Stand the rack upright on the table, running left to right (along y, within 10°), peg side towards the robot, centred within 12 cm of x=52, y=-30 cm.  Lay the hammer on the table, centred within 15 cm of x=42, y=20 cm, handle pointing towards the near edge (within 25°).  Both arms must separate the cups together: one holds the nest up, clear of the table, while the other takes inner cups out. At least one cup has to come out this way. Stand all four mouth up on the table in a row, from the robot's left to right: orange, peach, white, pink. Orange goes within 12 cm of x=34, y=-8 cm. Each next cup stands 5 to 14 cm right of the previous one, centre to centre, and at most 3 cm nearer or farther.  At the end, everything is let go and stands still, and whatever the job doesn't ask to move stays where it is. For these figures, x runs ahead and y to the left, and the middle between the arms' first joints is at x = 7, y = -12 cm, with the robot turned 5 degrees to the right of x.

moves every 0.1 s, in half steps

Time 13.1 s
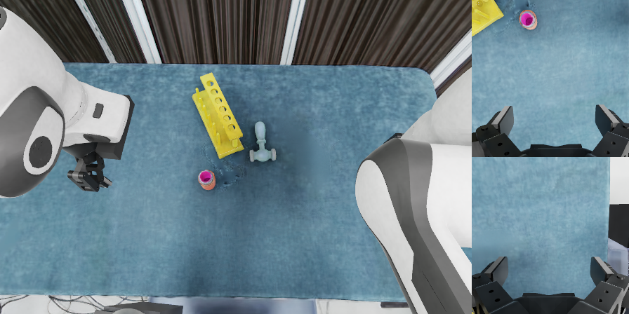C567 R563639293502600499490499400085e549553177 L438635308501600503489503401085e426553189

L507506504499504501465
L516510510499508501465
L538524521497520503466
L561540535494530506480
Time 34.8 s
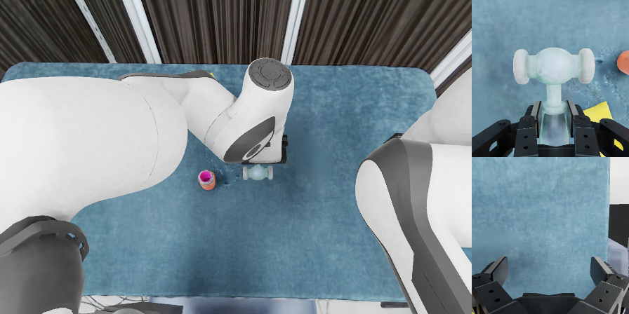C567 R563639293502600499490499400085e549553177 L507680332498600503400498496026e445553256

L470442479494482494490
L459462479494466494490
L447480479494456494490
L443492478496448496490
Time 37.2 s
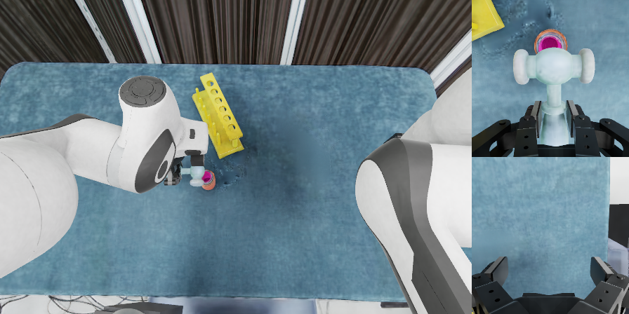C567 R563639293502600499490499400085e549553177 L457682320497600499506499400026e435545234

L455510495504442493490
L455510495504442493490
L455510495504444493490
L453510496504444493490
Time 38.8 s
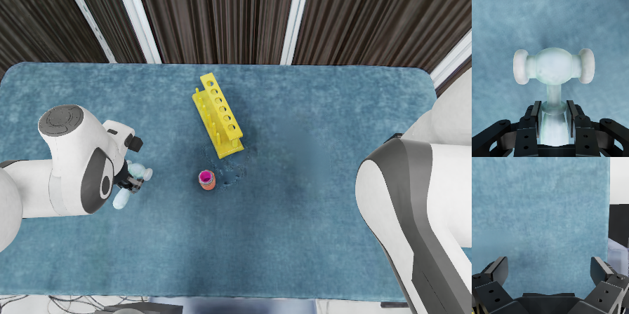C567 R563639293502600499490499400085e549553177 L425691313498600499594501466026e431545235

L456536505503454497490
L466546506503462497490
L482556510503478497490
L490560513500488497490
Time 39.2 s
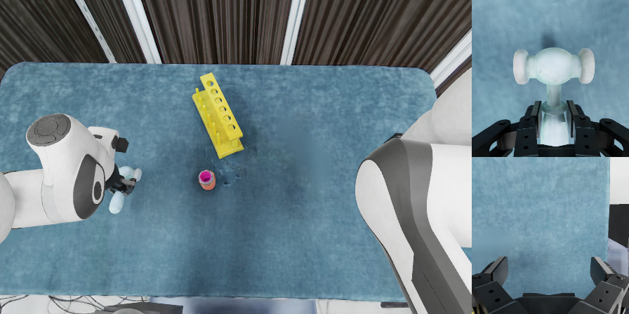C567 R563639293502600499490499400085e549553177 L420696312499600500599501485026e429546239

L496550513
L496546516
L496538518
L495532523
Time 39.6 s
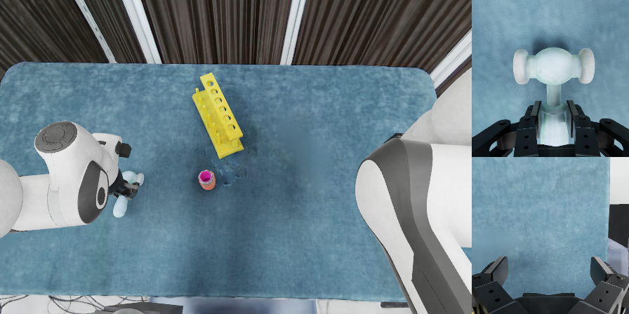C567 R563639293502600499490499400085e549553177 L420701311499600499599501486026e427547244

L495530523
L493530524
L493526524
L493524524
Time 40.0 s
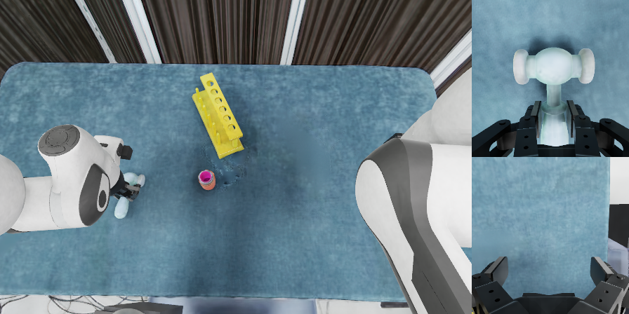C567 R563639293502600499490499400085e549553177 L420703311499600499599501486026e426548247

L493524524
L495522526
L495522526
L495522526
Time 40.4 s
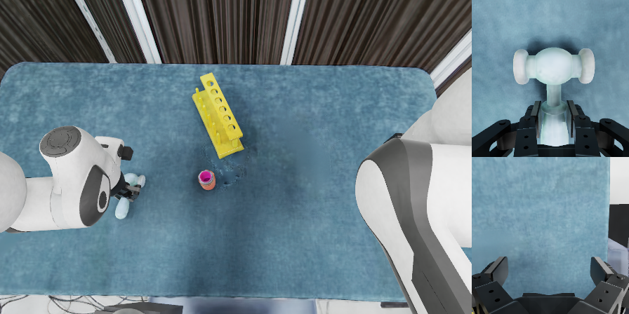C567 R563639293502600499490499400085e549553177 L420704311499600499599501486026e425548249

L495520526
L493518524
L496516524
L496514524
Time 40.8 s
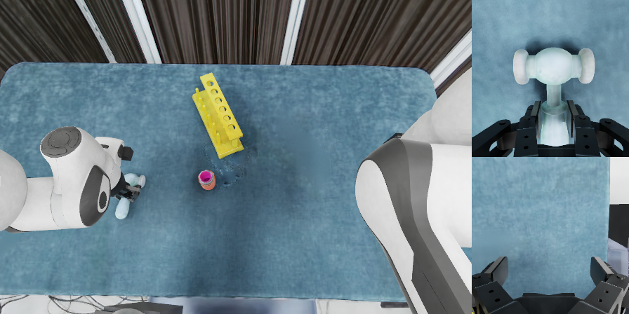C567 R563639293502600499490499400085e549553177 L420705311499600499599500486026e425549250

L496514524
L496514524
L496514521
L500512514
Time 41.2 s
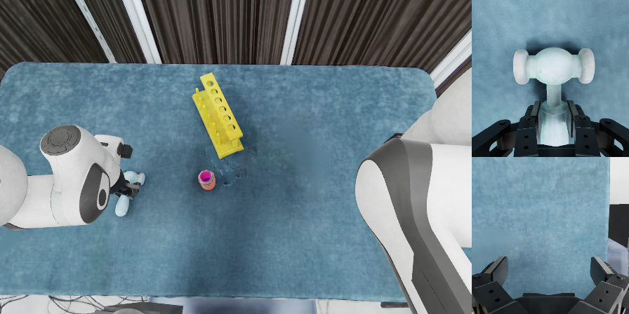C567 R563639293502600499490499400085e549553177 L419706313500600500599500486026e424550252

L502508507
L503502503
hold
L503500497
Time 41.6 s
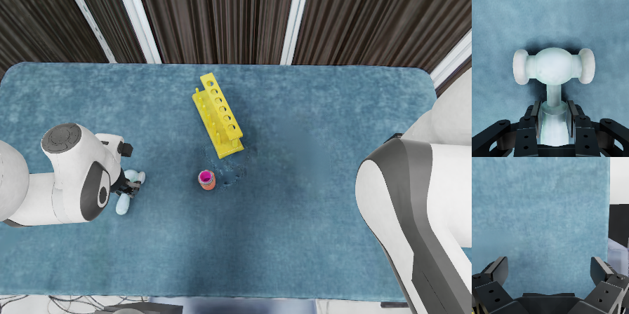C567 R563639293502600499490499400085e549553177 L419707314500600500599500486026e424550254

L503500497
L503500497500502500540
L503498497500502500540
L503498497500502500540
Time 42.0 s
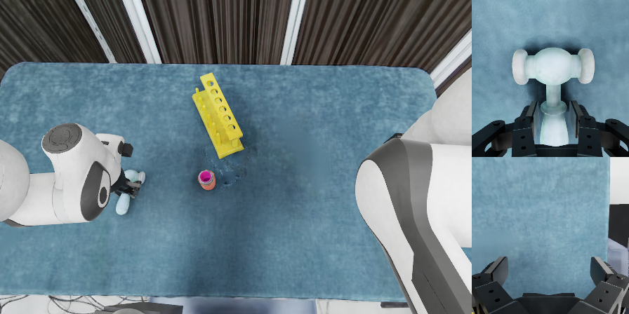C567 R563639293502600499490499400085e549553177 L419707314500600500599500486046e424550254

L503498497500500500536
L500486497501500501524
L499476499501500501512
L497458497503500500500
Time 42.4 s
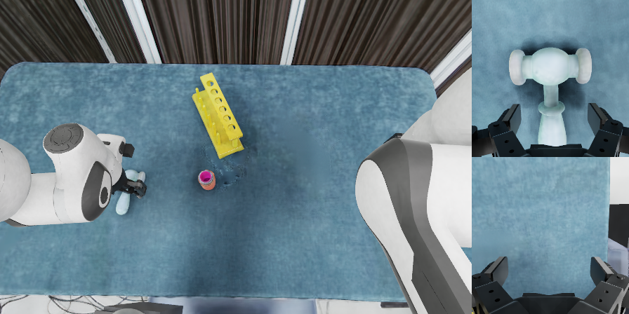C567 R563639293502600499490499400085e549553177 L420707314500600500599500485070e424550253

L497440497501502499500
L499426496508514491500
L503418491514528483500
L515424490520538477500
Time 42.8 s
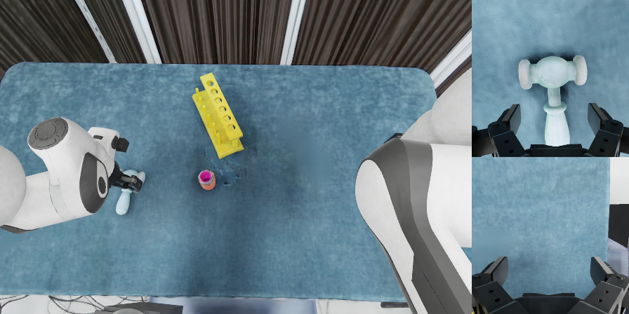C567 R563639293502600499490499400085e549553177 L419700317505600504597496478070e426548248

L531432485521542476500
L546450484522544474500
L559464488522544471500
L565476491522544471500
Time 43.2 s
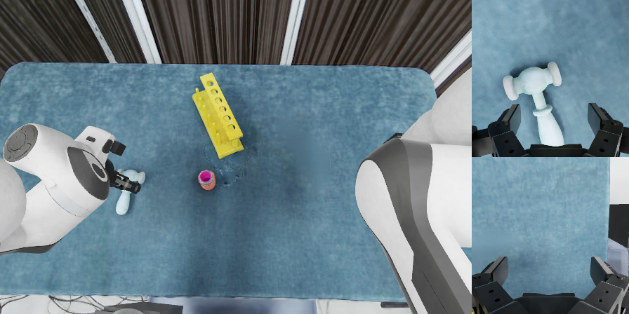C567 R563639293502600499490499400085e549553177 L424695317518598512589489456070e429546241

L566480495524544470500
L566480501524544470500
L568478510525544469500
L567476518526544467500
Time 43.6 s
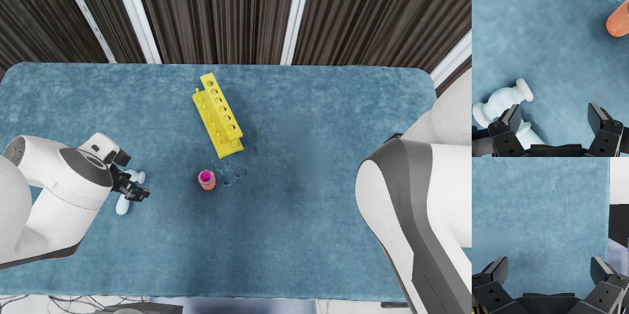C567 R563639293502600499490499400085e549553177 L432695316533593515575484436070e429546241

L568476522528544466500
L568480522528544466500
L568484522528544466500
L568488522526542467500
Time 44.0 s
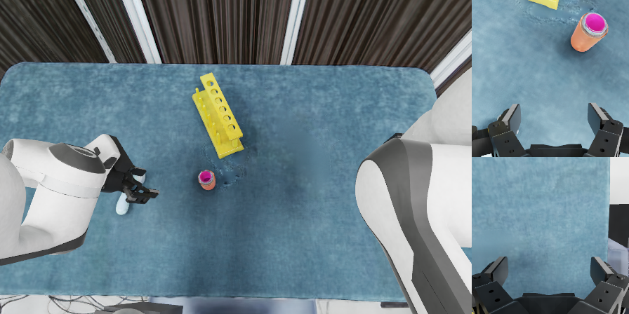C567 R563639293502600499490499400085e549553177 L440693317550585515555482418070e428547242

L568490525526542467500
L567490526526542467500
L567490529528542466500
L564488529528542466500
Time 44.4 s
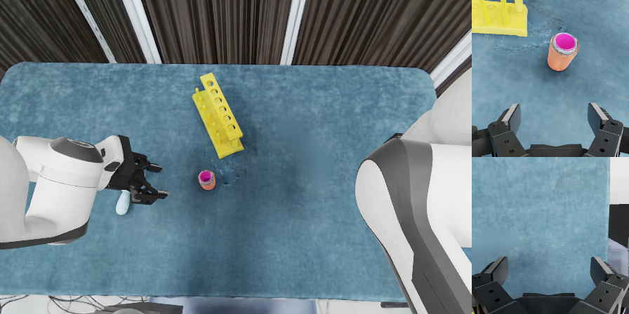C567 R563639293502600499490499400085e549553177 L449693317564576510532485406070e427548248

L560488530526538467500
L547488529522528471500
L540486528519522474500
L534484525518520476500
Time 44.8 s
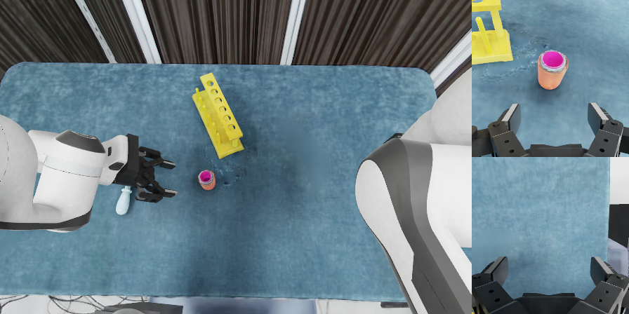C567 R563639293502600499490499400085e549553177 L455693319573569504515490402070e427551255

L531482522518518476500
L530480521518516479500
L526480519515514481500
L526480519515514481500
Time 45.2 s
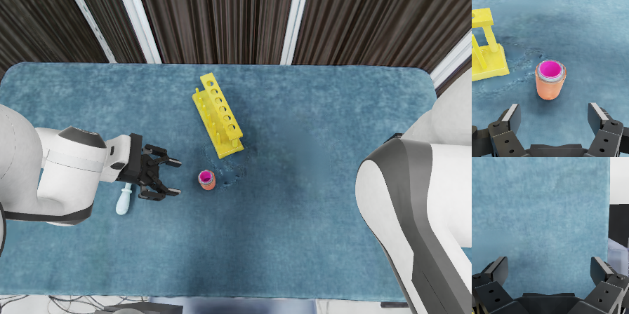C567 R563639293502600499490499400085e549553177 L458693320577564501506494400070e426552259

L527480518514514480500
L526480517512512481500
L519482515511510486500
L513482513510506487500
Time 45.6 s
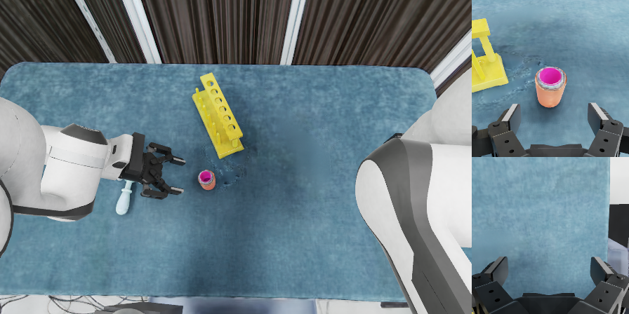C567 R563639293502600499490499400085e549553177 L460694321579561499501496400070e426553261

L510480513508504489500
L510478510508504489500
L510478510508502489500
L507482510507502493500
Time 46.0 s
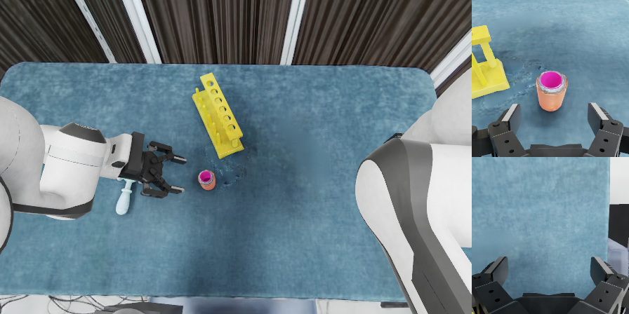C567 R563639293502600499490499400085e549553177 L461692321581559499500498400070e426554262

L506488508504500496500
L506492506
L504494501
L503496500
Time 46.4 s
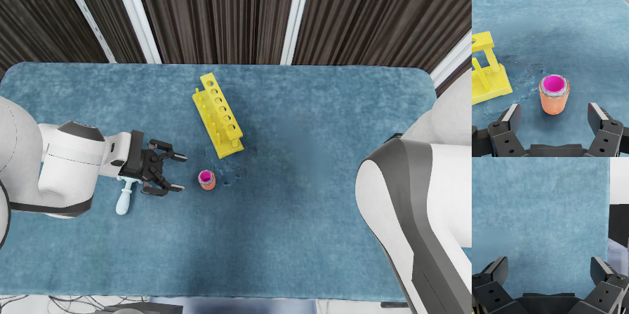C567 R563639293502600499490499400085e549553177 L461691322582558499499500400070e425554262

hold
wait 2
L508504500
L517510500
L538530501
